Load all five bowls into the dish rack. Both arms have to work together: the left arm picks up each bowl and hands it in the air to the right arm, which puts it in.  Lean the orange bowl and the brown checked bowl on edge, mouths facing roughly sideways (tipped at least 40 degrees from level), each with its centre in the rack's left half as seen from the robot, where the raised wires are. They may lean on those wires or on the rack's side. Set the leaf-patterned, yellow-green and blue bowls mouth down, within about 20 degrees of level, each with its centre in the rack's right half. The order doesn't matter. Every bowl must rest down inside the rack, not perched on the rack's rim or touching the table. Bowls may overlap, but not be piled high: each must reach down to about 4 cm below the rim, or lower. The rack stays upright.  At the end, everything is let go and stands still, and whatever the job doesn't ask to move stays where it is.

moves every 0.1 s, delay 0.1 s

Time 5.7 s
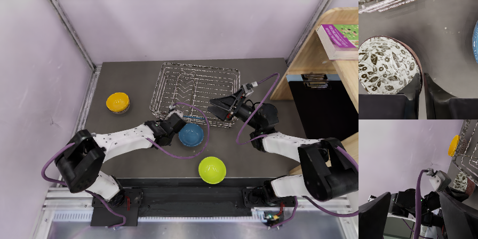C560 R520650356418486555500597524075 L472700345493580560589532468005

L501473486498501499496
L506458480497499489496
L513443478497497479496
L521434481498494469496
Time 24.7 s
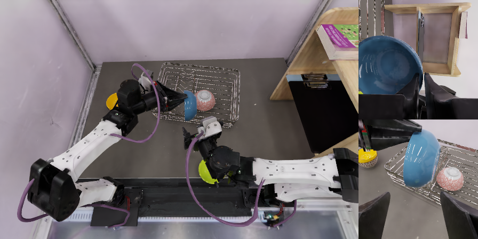C560 R504648334463501593593498537076 L499636355583515554517401502006

L500503500
L500503500
L500503500
L500503500
L500502500
L500502500
L501502500
L500502500
L500502500
L500502501
L500502500
L500502500
R499500509500499501500 L500502500
R498501515
R497501520500497502500
R497499516500497502500
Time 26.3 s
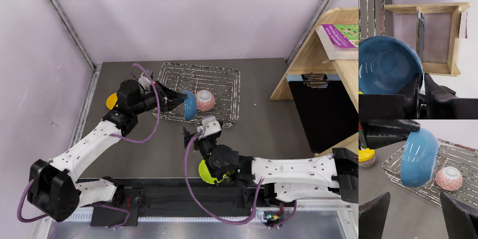C560 R505649336464502593593497536076 L499637355583515554517401502006

R494496512500496504500
R492495509500497504500
R492495510500498504500
R492493512500498504500
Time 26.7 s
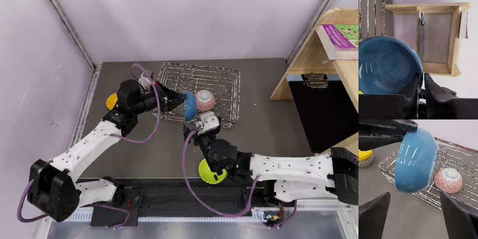C560 R504651339463503593593495537076 L499637355583516554517401503006

R493491511501498505500
R494490512501498506500
R494491510501499505500
R495491508501499505500
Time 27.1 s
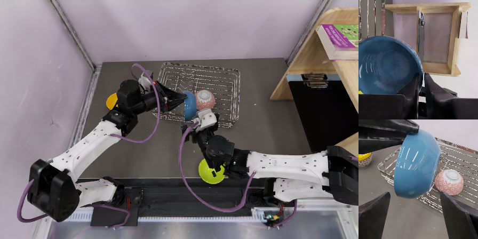C560 R503651342463503593593495537076 L499637355583516554517401503006

R495489505501499506500
R497489504501499506500
R498489504501499506500
R498489504501499506500
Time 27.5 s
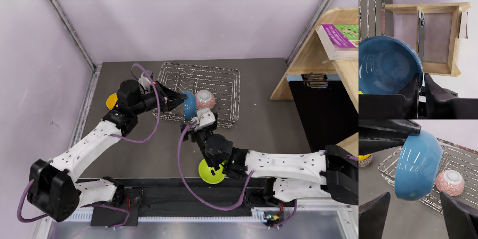C560 R502652343462504593592495538076 L499637355583516554517401503006

R498489504501499506500
R498490503501500505500
R498492501500500504500
R499496500
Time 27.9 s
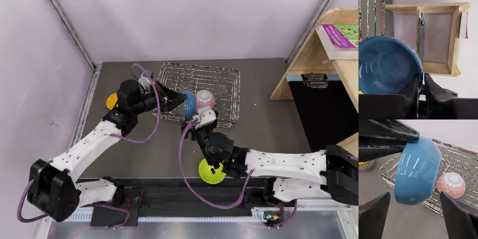C560 R502650344462502593592497538076 L499637355583516554517401503006

hold
hold
hold
hold
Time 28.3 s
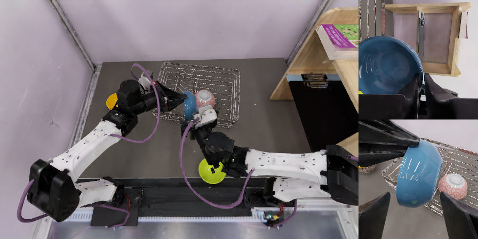C560 R502649344462501592592500538076 L499637355583516554517401503006

R501502500
hold
hold
R501502500
R501502500
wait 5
R501501500500500500460
R501501500500500500460
R501501500500500500460
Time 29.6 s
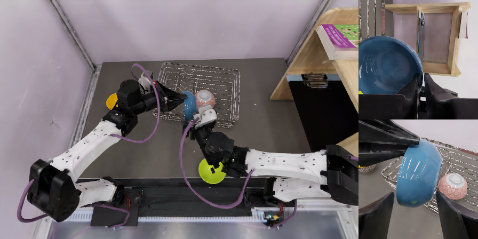C560 R502649344462501593593499538058 L499637355583516554517401503006

R500501500500499500460
R500501500500499500460
R500501499500499500460
hold
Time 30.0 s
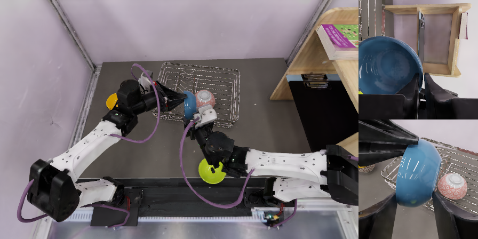C560 R502649344462501593593499538053 L499637355582516555517401503006

hold
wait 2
L501500500500500500529
L501500500500500500529
L500500500500500500526
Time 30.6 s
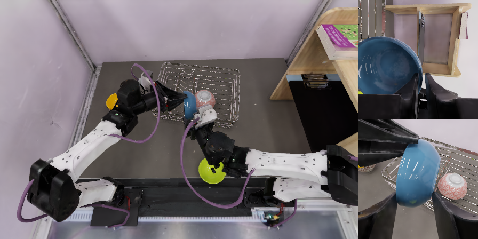C560 R502649344462502592592499538052 L499637355582516554517402503020

R500497500501501501460
R500496501501501501460
R500496501501501501460
R500496500
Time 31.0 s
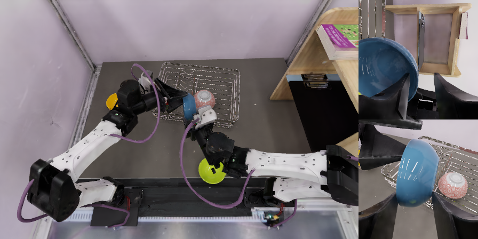C560 R502650343461502592592499539051 L499637355582516554517402503035

R506497501 L486497500
R513498501 L472495500
R521502514500499490490 L466499487504503506500
R526504528499499480490 L466504470508506512500
R527508539498498469490 L483513450513512519500
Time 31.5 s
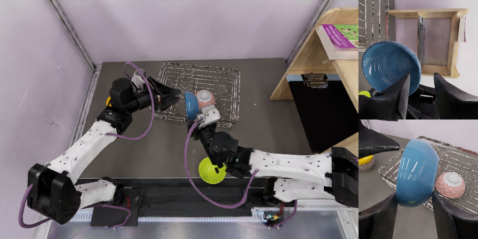C560 R506650345462503592592497539051 L491636356581516556518402501035

R522511540497496463490 L494522442515515524500
R517509538497493461490 L507533445516515527500
R516512538496492459490 L516540448515515529500
R516517539495493458490 L521544453516513531500
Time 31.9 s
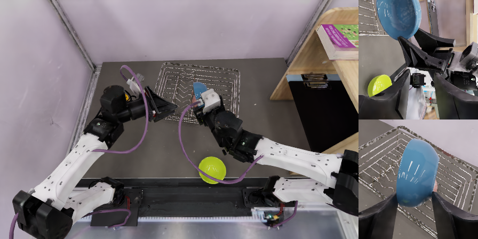C560 R515651359465515593588471538051 L491638340586522547534408480035

R518518540495493457490 L521544460518510531500
R519516540495493458490 L521542465519508531500
R521512541496493459490 L521539470521507531500
R522510541497494459490 L522537474522506531500
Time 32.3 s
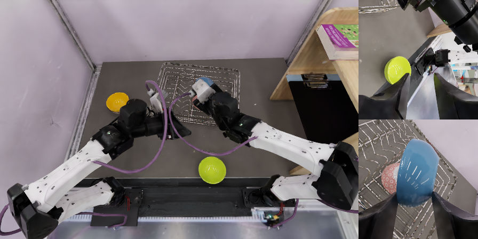C560 R522656371471532590570442543051 L501649323586537535550425458035

R522509541497494459490 L523535478523505531500
R522509542497494459490 L525529481524505529500
R524508543497494460490 L526525482526505527500
R525507544497495460490 L526523483526505526500
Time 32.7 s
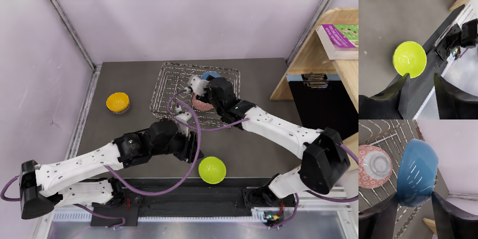C560 R528659384481543588543423547050 L512661310578555531560451437035

R526507544497495460490 L527522483526505526500
R523511538497496465490 L527521483526505526500
R523516532498497470490 L527520483526506526500
R518517521499499479490 L527520482525506526500
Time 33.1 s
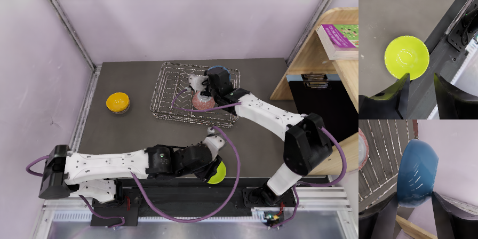C560 R535663396492551586513415551050 L524671299567566534558482421035

R513514515501500486490 L526521482525507526500
R508504511503501493490 L516525490522505522500
R505499509503501496490 L506528498518503517500
R506500507502502497490 L494523509513500511500
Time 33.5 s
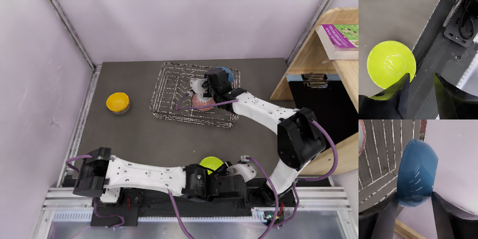C560 R537667399496553585500415553050 L535681289556573539548510413035

R507502505501502497490 L493514514510498506500
R506503505501503498490 L493506513507497503500
R506503505501503498490 L494503511506497502500
R505503504501503498490 L495501510505497502500
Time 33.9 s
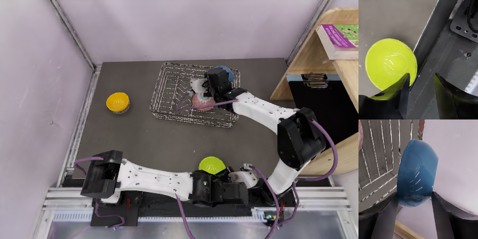C560 R537667400497552585499415552050 L534686289552574542546518413035

R504501503 L495501510505497501500
R502499502 L495501509505497502500
R501497501 L495501509505497502500
R500497501 L495500508504497502500
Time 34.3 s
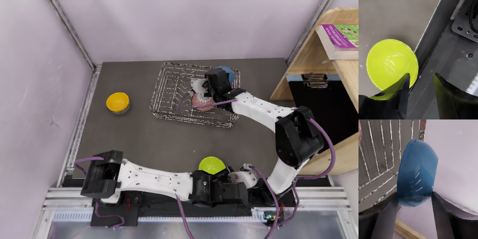C560 R539668400500552585499415552050 L534686290552573544546519413035

R499498500 L496501506503498502500
L497501503
L497502502
L497501501
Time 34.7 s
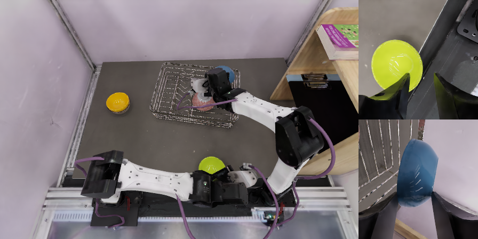C560 R539668401500552586499414552050 L534686292551572547548522415035

hold
hold
hold
hold
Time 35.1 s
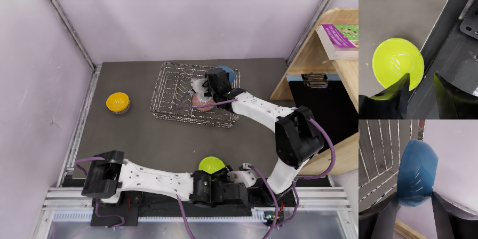C560 R539668401500552586499414552050 L533686292549573548548523415035

hold
L502498499
L501499499
L501499499
L502499499
L502499499
L502499499
L501499499
L501499499
L501499499
R502518501507500500490 L501504500
R504537501513500500490 L501509501
R507550502511500500490 L501513502
